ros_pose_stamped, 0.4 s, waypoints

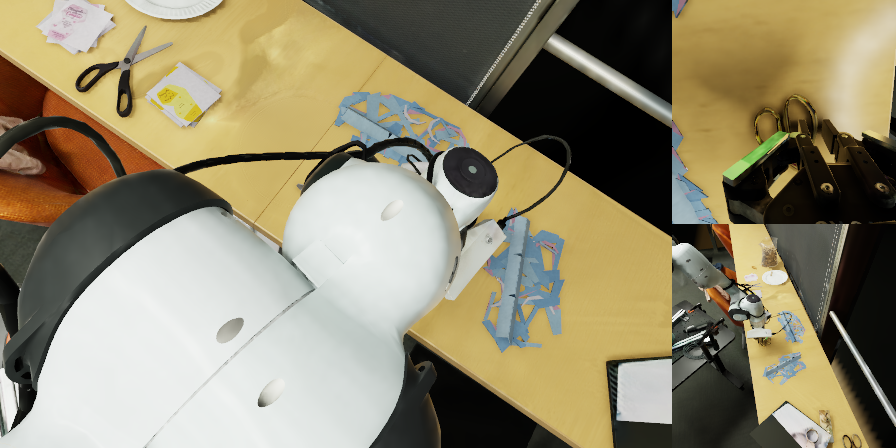R 403 -440 15, 0 -1 -100, -72 69 -1, 23. Camera 156 -197 852, 34 -16 -93, -5 -99 15
pose: {position: {x: 0.4027, y: -0.4395, z: 0.0148}, orientation: {x: 0.391, y: -0.920, z: 0.004, w: 0.001}}
gripper: {position: 0.0232}

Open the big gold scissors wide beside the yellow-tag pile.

pose: {position: {x: 0.4027, y: -0.4395, z: 0.0148}, orientation: {x: 0.389, y: -0.921, z: 0.003, w: 0.000}}
gripper: {position: 0.0000}
